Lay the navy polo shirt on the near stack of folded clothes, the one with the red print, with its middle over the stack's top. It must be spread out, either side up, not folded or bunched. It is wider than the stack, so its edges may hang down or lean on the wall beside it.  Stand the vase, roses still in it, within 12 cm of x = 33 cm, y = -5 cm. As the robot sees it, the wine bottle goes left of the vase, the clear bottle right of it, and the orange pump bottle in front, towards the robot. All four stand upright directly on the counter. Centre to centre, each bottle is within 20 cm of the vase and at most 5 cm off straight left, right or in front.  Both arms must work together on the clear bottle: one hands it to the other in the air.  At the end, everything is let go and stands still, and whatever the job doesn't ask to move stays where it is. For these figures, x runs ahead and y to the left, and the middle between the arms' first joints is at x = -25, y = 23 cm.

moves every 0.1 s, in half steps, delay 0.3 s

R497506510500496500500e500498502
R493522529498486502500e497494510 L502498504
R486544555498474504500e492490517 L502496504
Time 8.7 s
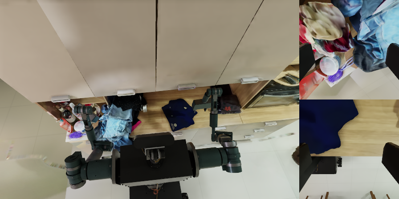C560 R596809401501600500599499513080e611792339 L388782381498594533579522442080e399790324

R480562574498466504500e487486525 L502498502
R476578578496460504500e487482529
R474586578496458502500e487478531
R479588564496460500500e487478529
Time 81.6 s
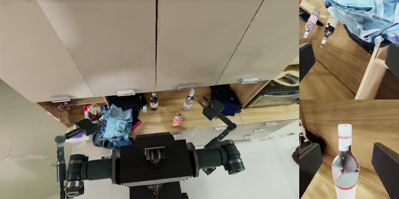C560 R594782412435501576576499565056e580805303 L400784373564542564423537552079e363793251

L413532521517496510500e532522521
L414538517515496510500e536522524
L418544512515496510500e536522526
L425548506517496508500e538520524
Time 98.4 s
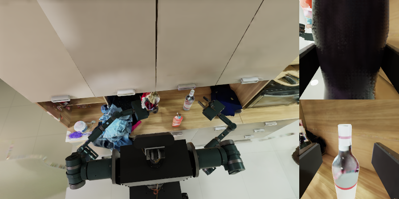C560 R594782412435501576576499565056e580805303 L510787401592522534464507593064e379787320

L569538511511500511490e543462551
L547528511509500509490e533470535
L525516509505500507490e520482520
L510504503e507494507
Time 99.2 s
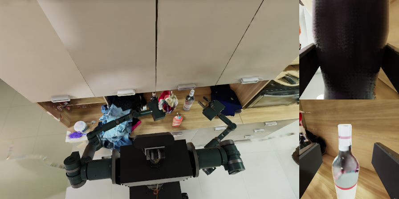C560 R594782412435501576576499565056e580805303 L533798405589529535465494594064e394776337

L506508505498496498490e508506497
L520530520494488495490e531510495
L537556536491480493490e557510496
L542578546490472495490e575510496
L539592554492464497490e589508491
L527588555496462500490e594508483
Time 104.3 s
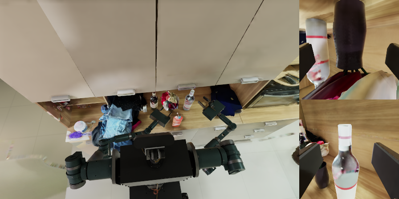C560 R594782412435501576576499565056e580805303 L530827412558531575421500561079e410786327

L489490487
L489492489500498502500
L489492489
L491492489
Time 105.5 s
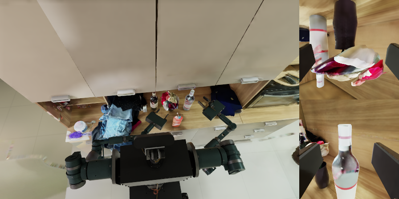C560 R594782412435501576576499565056e580805303 L521819404555533577419501558079e400787326

hold
hold
hold
hold
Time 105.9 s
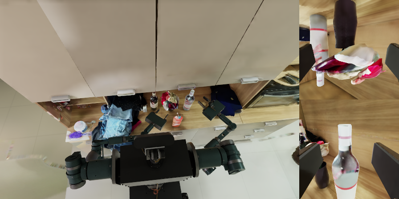C560 R594782412435501576576499565056e580805303 L521819403555533577419501558079e399787326

hold
hold
hold
hold
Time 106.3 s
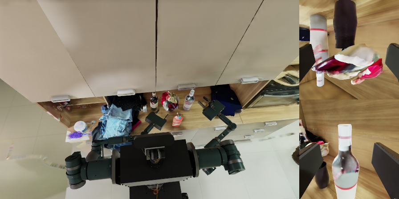C560 R594782412435501576576499565056e580805303 L521819403555533577419501558079e399787326

hold
hold
hold
hold
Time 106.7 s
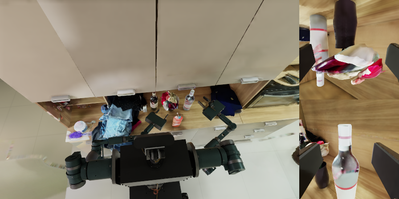C560 R594782412435501576576499565056e580805303 L521820403555533577419501558079e399787326

done
